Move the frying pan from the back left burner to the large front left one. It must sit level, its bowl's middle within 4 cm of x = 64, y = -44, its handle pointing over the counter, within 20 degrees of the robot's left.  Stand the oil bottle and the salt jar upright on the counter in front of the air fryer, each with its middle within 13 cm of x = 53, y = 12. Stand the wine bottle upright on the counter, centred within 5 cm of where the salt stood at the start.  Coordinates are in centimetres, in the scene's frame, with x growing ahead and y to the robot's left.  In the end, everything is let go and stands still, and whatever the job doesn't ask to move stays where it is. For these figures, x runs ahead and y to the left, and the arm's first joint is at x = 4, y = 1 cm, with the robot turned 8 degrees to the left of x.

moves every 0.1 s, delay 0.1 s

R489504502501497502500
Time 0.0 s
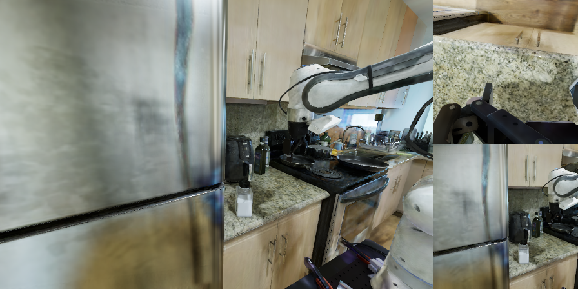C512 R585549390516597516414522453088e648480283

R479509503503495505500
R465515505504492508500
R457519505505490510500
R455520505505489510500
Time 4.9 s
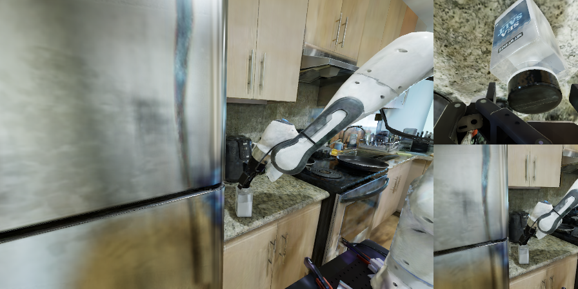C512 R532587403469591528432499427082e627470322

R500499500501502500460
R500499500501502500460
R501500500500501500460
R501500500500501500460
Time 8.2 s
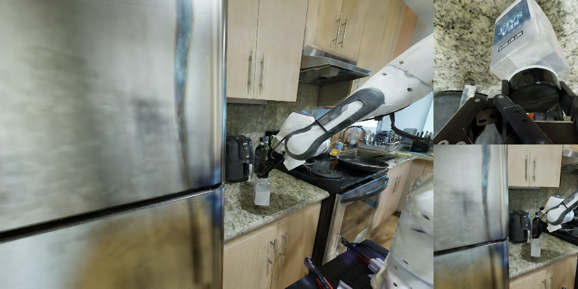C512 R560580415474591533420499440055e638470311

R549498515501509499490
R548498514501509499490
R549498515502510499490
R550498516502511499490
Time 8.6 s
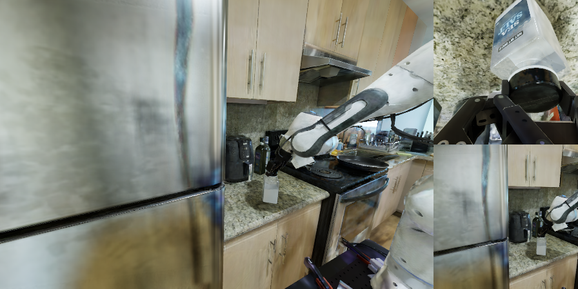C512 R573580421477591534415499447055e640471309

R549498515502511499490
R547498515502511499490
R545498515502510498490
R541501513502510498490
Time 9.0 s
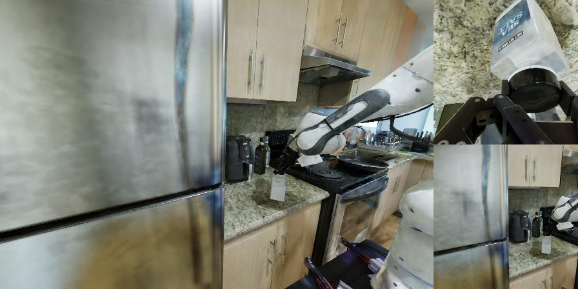C512 R586580426480591537410498457055e640471307

R536503511502509498490
R526503507501506498490
R518507505502505499490
R512511504502504499490
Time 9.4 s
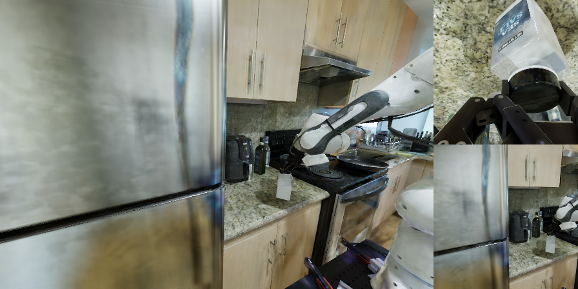C512 R595581429484591538407498464055e640471306

R509511504502503499490
R507513504502502499490
R505513505502502499490
R504512505503502499490
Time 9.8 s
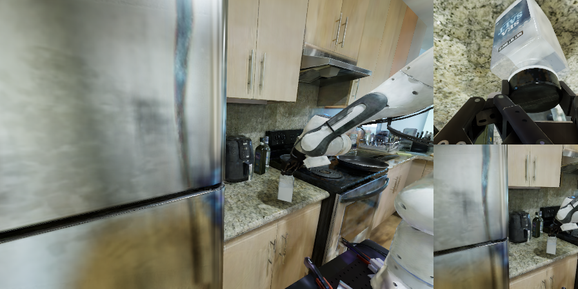C512 R597583428485591537406498466055e639471307

R503512505503501499490
R503512505503501499490
R502512505503501499490
R502509504
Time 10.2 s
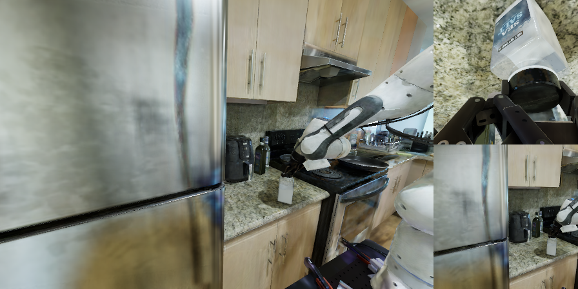C512 R597586429485591538406498466055e639471310

R502506504
R502505503
R502505502
R502505502
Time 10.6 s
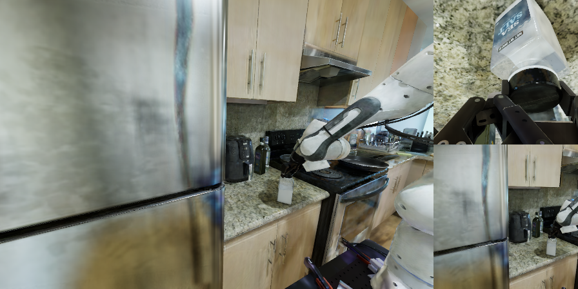C512 R597587429485591539406499466055e638471311

R502505501
R502505500
R502505499
R502505499
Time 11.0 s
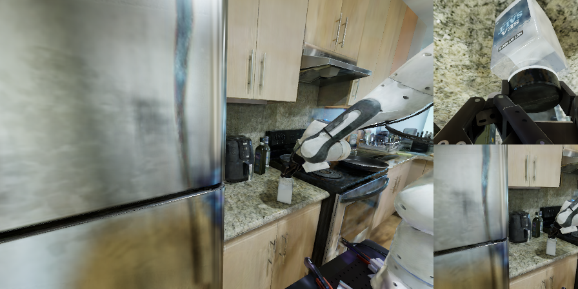C512 R597587430485590541406500466055e638470312

R502505498
R501505498
R501505498
R501505497
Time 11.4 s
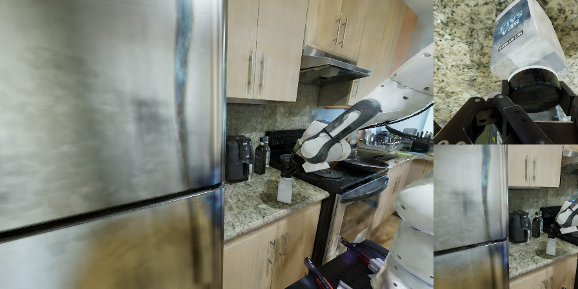C512 R598587430485590541406500467055e638470312

R501505497
R501505497498500499527
R501504497498500499527
R501504497498500499527
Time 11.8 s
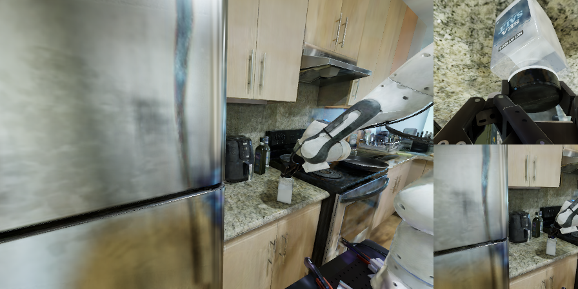C512 R598587430486590541406500467059e638470312

R500501499499500500520
R499488496500500500511
R500477493
R511460494499499498500
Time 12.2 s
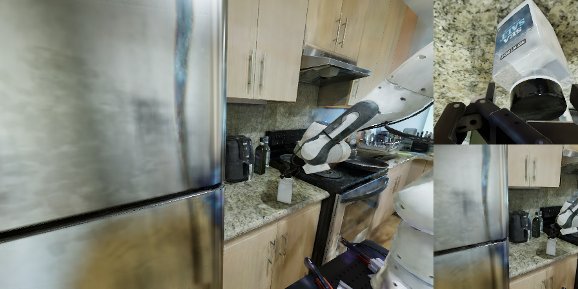C512 R599589429487591540406500467082e637470312

R523446496498498496500
R533449508498497493500
R538459518497496491500
R538473524496494491500
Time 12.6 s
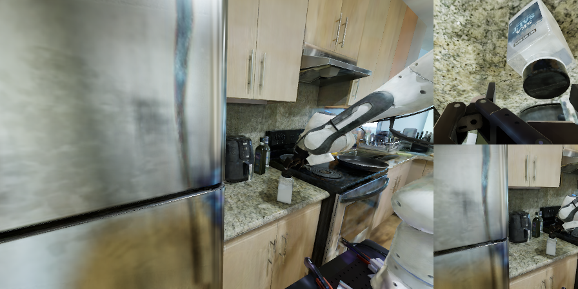C512 R604579430491592538406504467082e639472304

R536484530495493490500
R535489535495492490500
R533492537495492489500
R531495541495492490500
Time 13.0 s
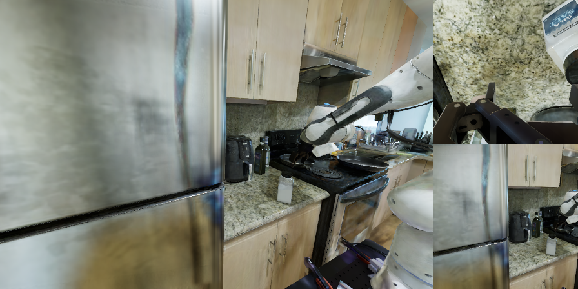C512 R616573437499594535408513463082e638471306

R529496544495492490500
R527497545495492490500
R525498547495492490492
R523500549496493490492
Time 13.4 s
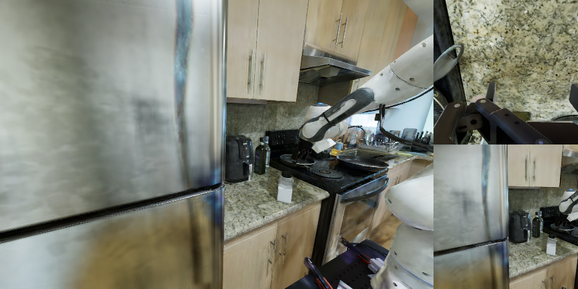C512 R625573448506594533412521458081e636470317

R522501549496493491495
R520502550496493492494
R519503552496493492494
R518503552497493492494
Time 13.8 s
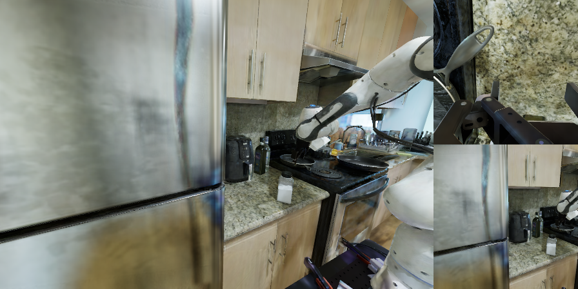C512 R631574460513594531416527454071e635470330

R517504553497493491495
R517504553497493491495
R516504552497493492500
R517504553498493492494
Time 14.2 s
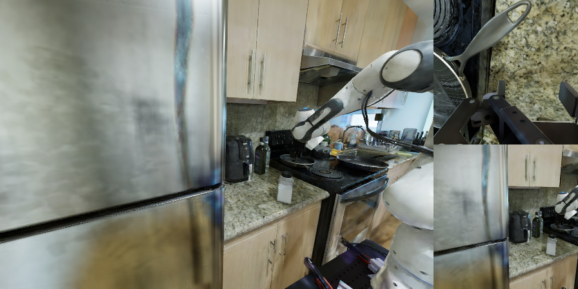C512 R636577473519593530420533450063e635473344

R517503554498493491494
R517503553498493491500
R517503553498493491495
R516502552498493491495
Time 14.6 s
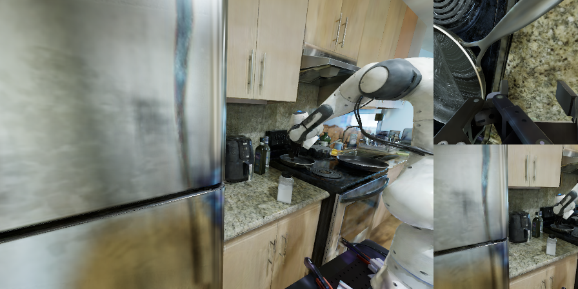C512 R641579487524592531425538446056e634478356

R515501548498493492500
R511500538498494493500
R509498533498494494500
R508497528498495495500
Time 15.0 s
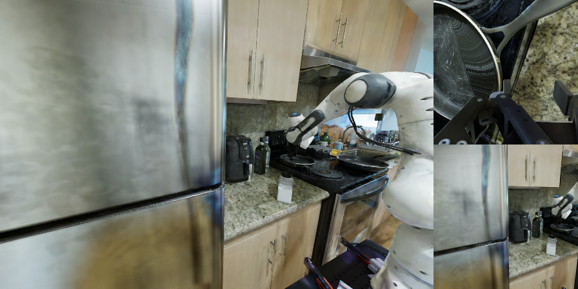C512 R645582498528591532430542442051e634483366

R507495525498495495500
R506495520499496496500
R504495518499496496495
R504495515499496496495
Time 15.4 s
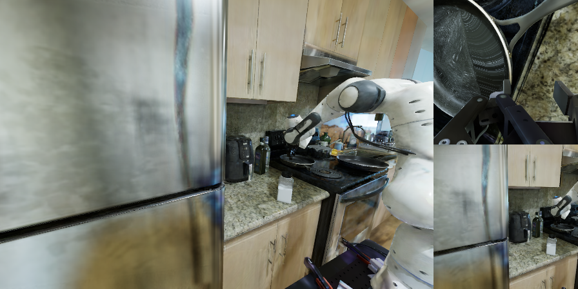C512 R647583504530590532432544441051e634486370

R503494515499496496500
R503494514498496497500
R503494514498496497500
R503494514498497497500
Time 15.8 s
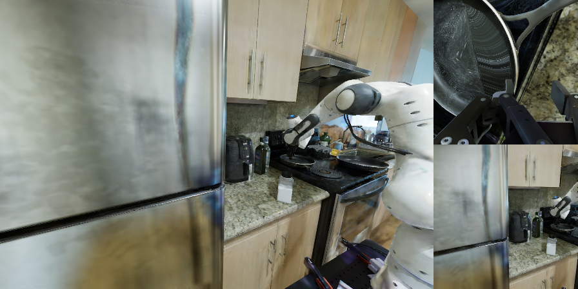C512 R648583507531589533434545440046e634488373

R502494511499497497500
R501494509499497498500
R500494506499497498500
R500493505499497498500
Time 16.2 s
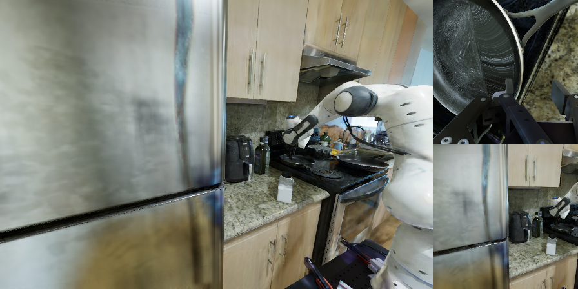C512 R649584509532589533435546439046e634489374

R499493504499497498500
R499492504499497498500
R499493503
R499496502
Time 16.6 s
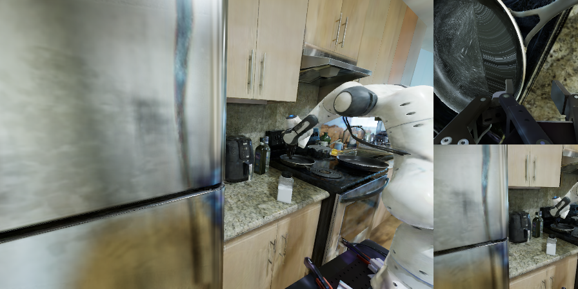C512 R650583510532589533436546438046e634489375

R498499501
R498501500
R498502500
hold
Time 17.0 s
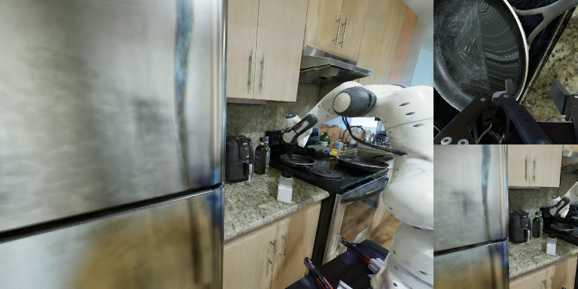C512 R649582510533588533438547437046e633490375

hold
hold
hold
hold
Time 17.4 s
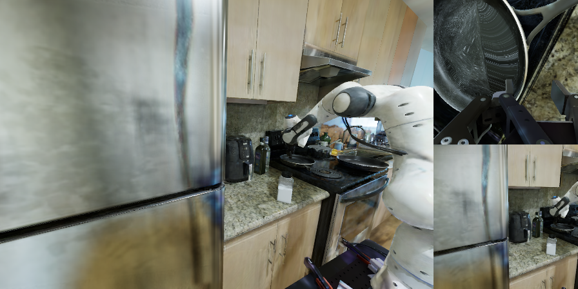C512 R649582510533589533438547437046e633490375

hold
R504509503
R508519506
R513529511
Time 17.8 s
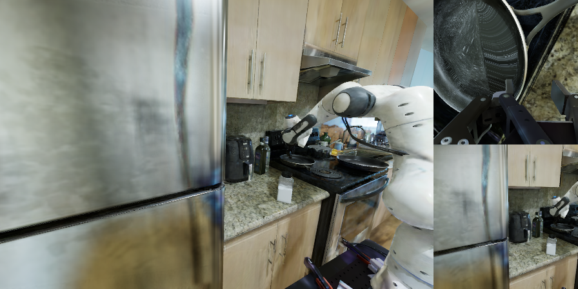C512 R649583510533589532437546437046e633490376

R515537516
R515538519
R515537520502498501500
R513531519502498501493
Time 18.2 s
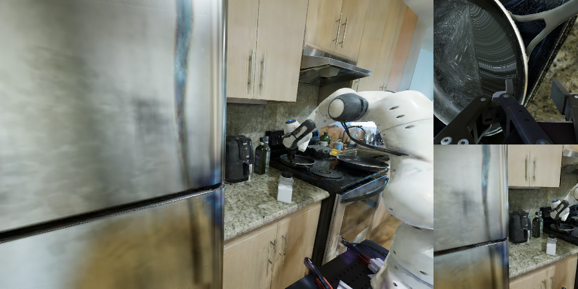C512 R653593512534589530437545437046e634495380

R511526518502498501493
R508520517503498501492
R506517515503499501500
R504513513503499501500
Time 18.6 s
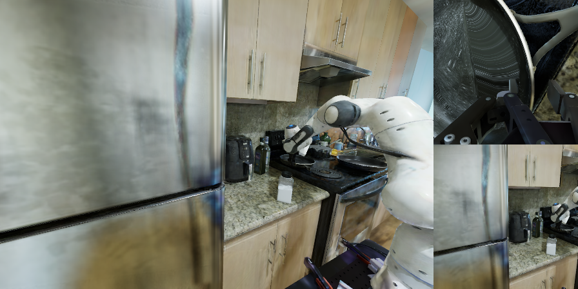C512 R657601515533589530438545436038e635500385

R504510511
R502506509503499501500
R502503507503499501500
R501501506
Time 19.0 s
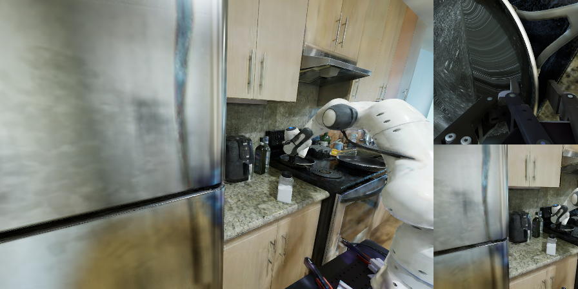C512 R658604517534589531438545436036e635502387

R501500505
R501500505502499501464
R501500505502499501464
R501501504502499501468
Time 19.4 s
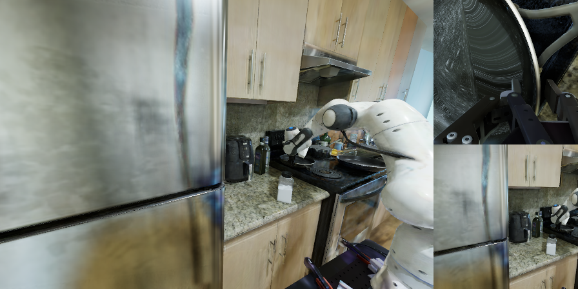C512 R658604517533589531438546436028e636503387

R500501502501500501477
R499501501501500501486
R499499500500500501493
R500492500500500500493
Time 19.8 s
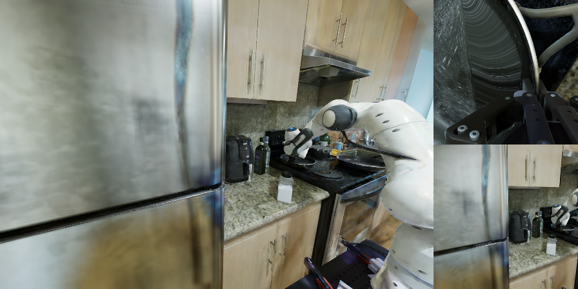C512 R658604518533589533438546436008e636503387

R500486500500500500493
R500476500
R500466500
R500461499
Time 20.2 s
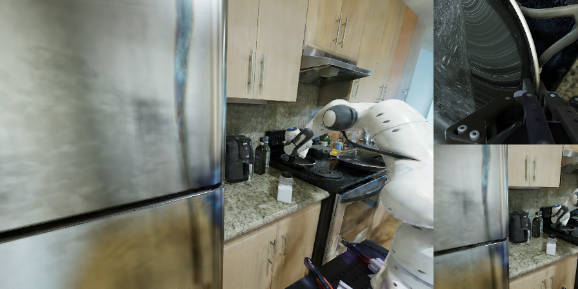C512 R658604518532589533438546437008e636503387

R500458498
R500462498
R500468497
R501474497
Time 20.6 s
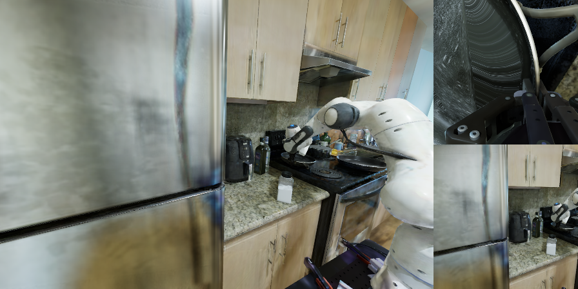C512 R658599519531589533437545437008e637502386

R501477497
R501478497
R501478497
R501479497
